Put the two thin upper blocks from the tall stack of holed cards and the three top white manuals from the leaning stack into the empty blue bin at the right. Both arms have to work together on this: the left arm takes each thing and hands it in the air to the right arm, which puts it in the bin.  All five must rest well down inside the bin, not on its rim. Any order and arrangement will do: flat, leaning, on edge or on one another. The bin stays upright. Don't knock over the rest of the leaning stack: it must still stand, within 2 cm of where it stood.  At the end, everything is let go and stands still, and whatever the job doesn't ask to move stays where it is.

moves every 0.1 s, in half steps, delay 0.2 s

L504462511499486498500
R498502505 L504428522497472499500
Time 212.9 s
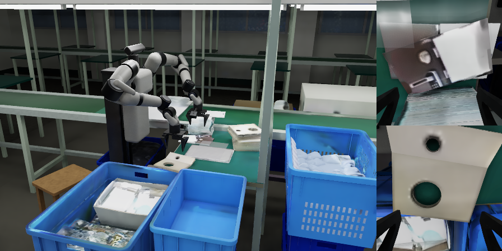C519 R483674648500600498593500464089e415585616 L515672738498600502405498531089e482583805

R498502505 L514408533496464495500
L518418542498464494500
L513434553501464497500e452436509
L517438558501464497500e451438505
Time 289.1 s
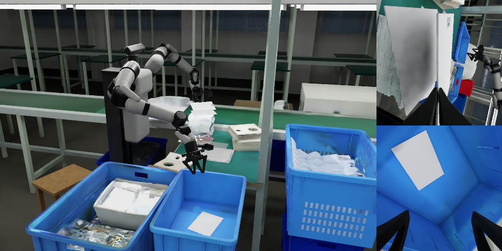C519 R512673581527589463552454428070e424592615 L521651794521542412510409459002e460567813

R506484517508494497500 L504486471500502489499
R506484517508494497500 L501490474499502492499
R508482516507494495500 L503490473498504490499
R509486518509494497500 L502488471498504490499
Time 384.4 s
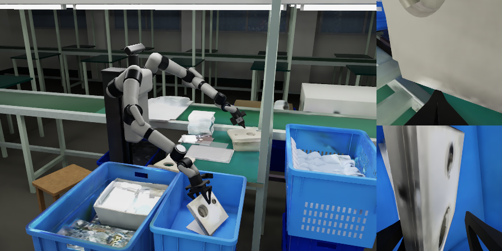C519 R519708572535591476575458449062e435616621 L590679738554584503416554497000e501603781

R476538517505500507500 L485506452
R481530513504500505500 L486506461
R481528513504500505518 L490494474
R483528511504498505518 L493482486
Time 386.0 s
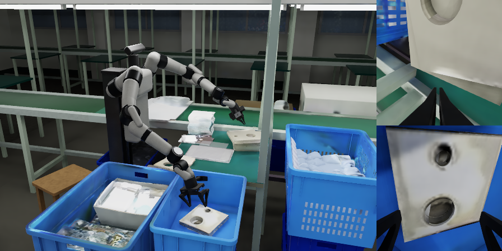C519 R512712578530593480577464448089e431615619 L587667730555583500417555500003e501597782

R486490507 L484502485498502494514
R488484509 L478504476497504492510
R491480503 L478506476500504494500
R489482506 L476512481500502496500
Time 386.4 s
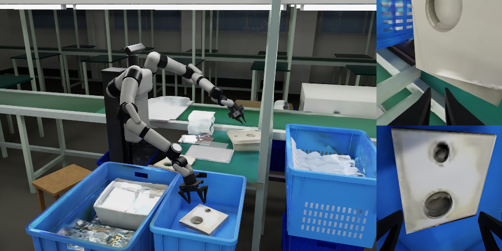C519 R511708578530593480577464447085e429612618 L586664726560580497420560501016e500597783

R486484507 L477510479498502494500
R486486507 L477506472497504492500
R488490507 L480510480498504494500
R488490507503500503495 L480510482499504496515
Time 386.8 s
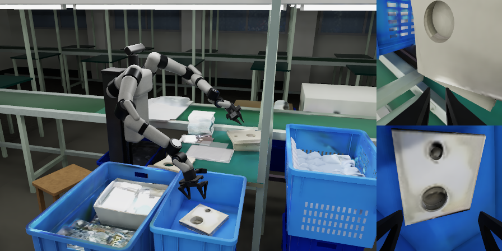C519 R511703578530593480577464448085e427608617 L583665723564577496423564503017e500599783

R486488509503500503495 L480508480500504494515
R488484507 L477506477499504492509
R489482506 L474508471497504492500
R488484507 L477506472497504492500
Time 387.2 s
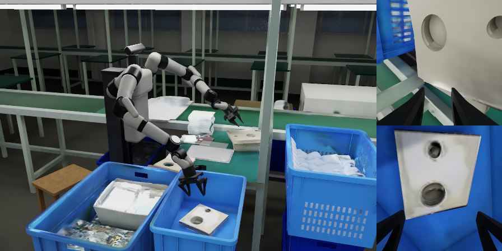C519 R511698579530593480577464448081e425605616 L579665719567574494427568504031e500601783

R486486507 L479506472499504492500
R486484507 L479506472499506492500
R488486507 L479506472500506494500
R488486507503502503494 L478504474500504494515
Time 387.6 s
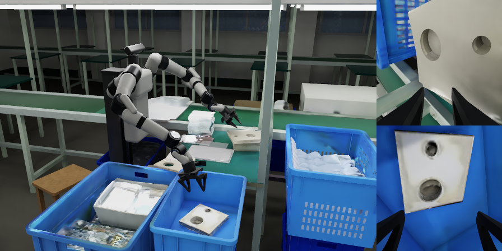C519 R510693579530593480577464448081e423601615 L576665714571569491431572506031e500603782

R488486507503502503494 L480502473499504492515e499526496
R486484507 L476504470497506492510e497528497
R488482507 L475510473498504494500
R488484507 L480504475497504492500
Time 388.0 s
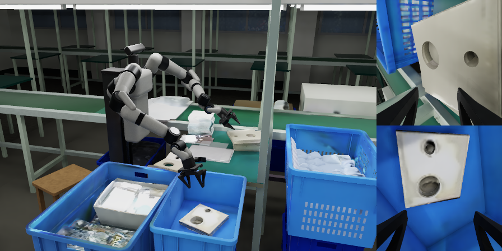C519 R510688579530593479577464448075e422597615 L572666709574566489435575508045e500606781

R488486507 L481500471497504491500
R486486509 L474506471499504492500
R486486509 L475508473500504494500
R488488507503502503495 L480504473498506494515
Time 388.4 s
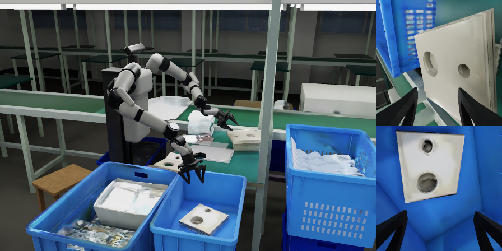C519 R509684579530593479577463448075e420594615 L570665706578561487439579508046e500609780

R488490507503502503495 L484500478497504492515
R488494509 L482504481498504494509
R488496509 L482506481499504496500
R488498507 L485504482499502496500
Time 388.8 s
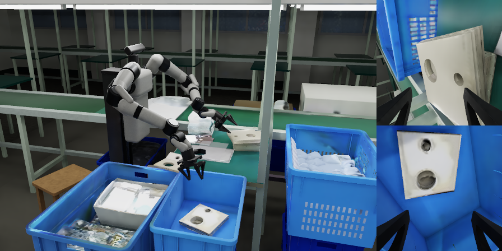C519 R509679579530593479577463448070e419591615 L566665701581557484444582510060e500612778

R488500507 L486502486498502494500
R488500509 L486504484
R488500509 L487504488499502498500
R488502509 L489502487500502496500
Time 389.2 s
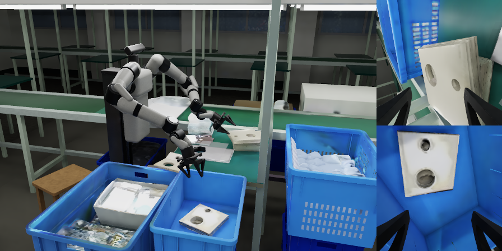C519 R509676579530593479577463448070e418590615 L564666699582555483446584510060e500614777

R488504507 L490502491
R488504509 L490504489499502498500
R488504509 L492502490
R490504508 L490504491499502496500
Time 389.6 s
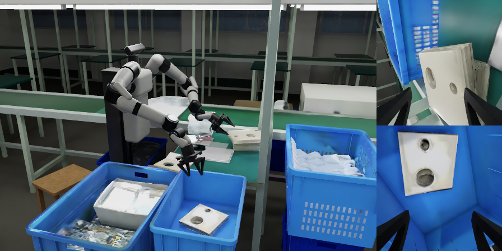C519 R509674579530593479577463448070e417589615 L563665697583553482448585511060e500614776

R488504507 L490504491e495520498
R488504509 L488506491
R488502509 L486508490500502500500
R490502508 L490504489
